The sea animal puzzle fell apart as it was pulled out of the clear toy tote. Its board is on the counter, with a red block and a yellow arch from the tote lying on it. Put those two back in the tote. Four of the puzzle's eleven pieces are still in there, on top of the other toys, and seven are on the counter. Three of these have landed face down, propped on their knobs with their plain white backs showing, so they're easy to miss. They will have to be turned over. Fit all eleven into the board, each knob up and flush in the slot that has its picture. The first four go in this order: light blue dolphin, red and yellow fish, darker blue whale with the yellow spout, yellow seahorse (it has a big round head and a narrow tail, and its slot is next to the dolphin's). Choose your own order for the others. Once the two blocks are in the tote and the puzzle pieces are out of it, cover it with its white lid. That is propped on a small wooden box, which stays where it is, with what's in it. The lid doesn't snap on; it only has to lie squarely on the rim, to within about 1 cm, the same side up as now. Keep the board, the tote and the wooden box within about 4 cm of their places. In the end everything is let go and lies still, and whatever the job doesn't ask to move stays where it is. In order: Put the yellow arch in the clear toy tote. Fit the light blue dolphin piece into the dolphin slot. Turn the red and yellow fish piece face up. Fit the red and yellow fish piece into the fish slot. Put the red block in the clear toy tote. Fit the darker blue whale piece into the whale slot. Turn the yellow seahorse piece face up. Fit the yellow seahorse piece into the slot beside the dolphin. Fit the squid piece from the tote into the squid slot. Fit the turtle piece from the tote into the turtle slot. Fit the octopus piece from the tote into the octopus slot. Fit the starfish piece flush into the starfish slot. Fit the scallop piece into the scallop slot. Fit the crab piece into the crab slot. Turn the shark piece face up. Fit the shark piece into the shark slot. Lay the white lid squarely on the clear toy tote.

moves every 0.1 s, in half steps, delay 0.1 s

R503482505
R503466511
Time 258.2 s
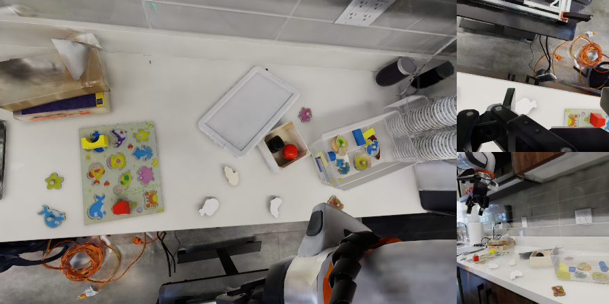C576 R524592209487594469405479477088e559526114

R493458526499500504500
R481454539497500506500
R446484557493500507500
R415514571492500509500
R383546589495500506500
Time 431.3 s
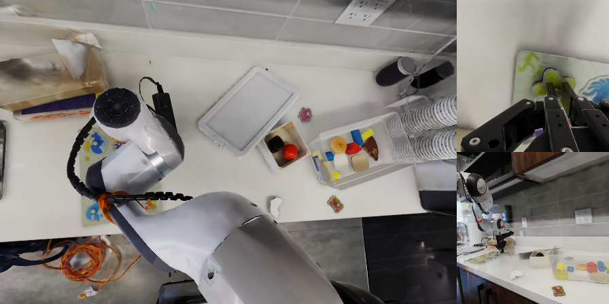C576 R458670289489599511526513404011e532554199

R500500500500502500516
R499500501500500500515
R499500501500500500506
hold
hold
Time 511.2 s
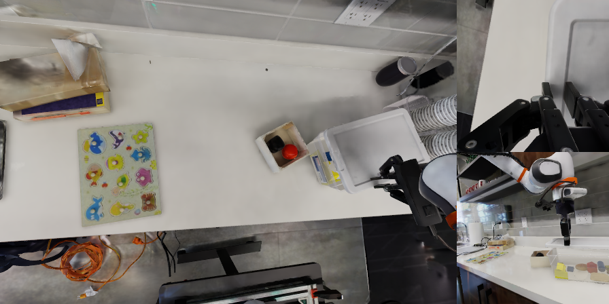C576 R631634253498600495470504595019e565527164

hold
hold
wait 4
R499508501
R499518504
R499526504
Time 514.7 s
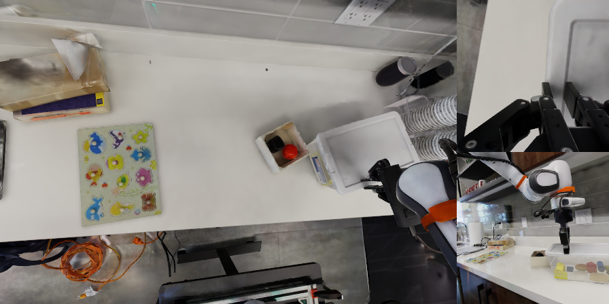C576 R630642252500600498469502595019e565527165

R500500500500502500521
R500500500500502500521
R501500499500502500512
hold
hold
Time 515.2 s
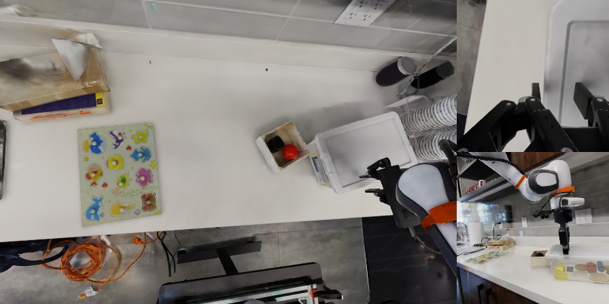C576 R630642252500600499470501595040e565527164

hold
hold
hold
R501482501
R501464501
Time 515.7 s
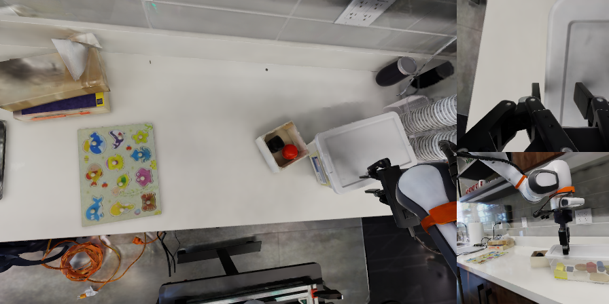C576 R630642252500600498470501595040e565527163

R491422489
R482386476
R465376455
R451382440503500505500
R450414442502500507500
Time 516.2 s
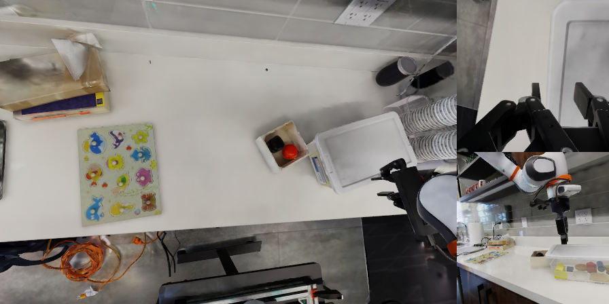C576 R630629249503600499470502595040e567525154

R450446445502500507500
R462476458499500507500
R474492472497500506500
R485500481496500504500
R491504486495500503500
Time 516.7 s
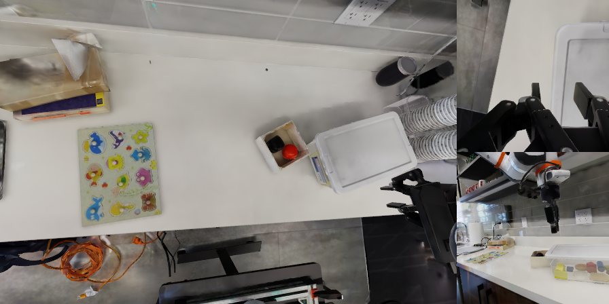C576 R625620243501600503471498596040e569523138

R492504488495500503500
R494502489495500503500
R495500490495500503500
R497500495
hold
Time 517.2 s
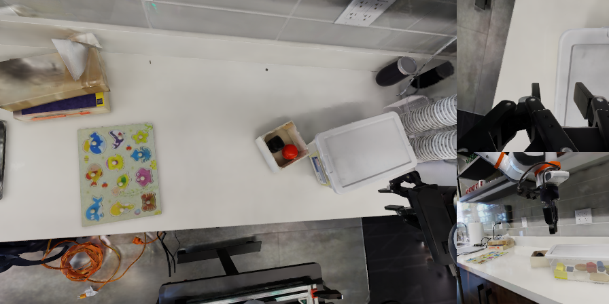C576 R623620241500600501471499596040e569523137

R500496503
R502496504
R502496504
R502496504
R502498504
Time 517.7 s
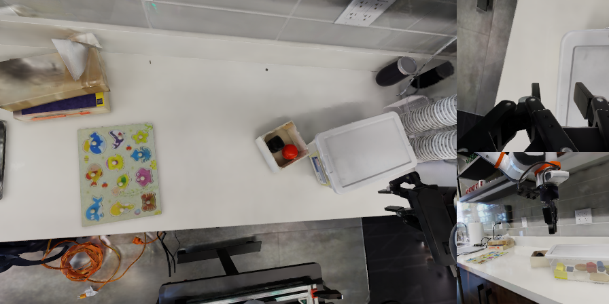C576 R623620241500600500471500596040e569523137

hold
hold
hold
R497502503
R497502503
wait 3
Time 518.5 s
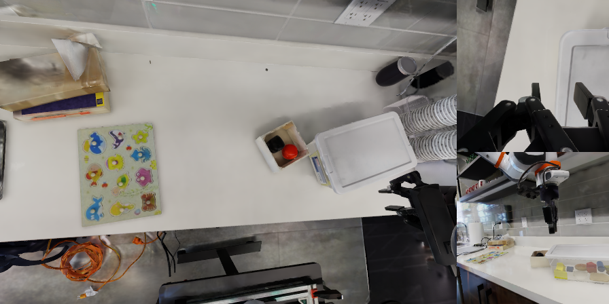C576 R623620241500600500471500596040e569523137

hold
hold
hold
hold
hold
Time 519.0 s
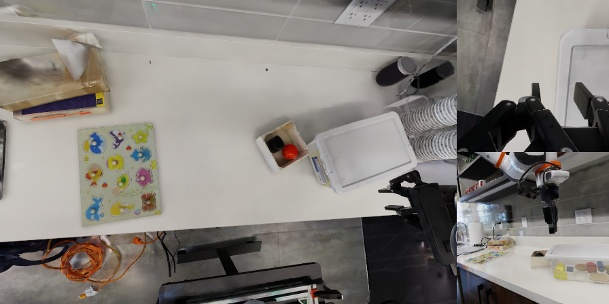C576 R623620242500600500471500596040e569523138

hold
hold
hold
hold
hold
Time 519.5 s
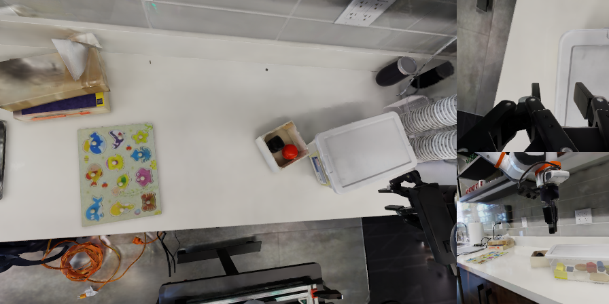C576 R623620242500600500471500596040e569523138

done
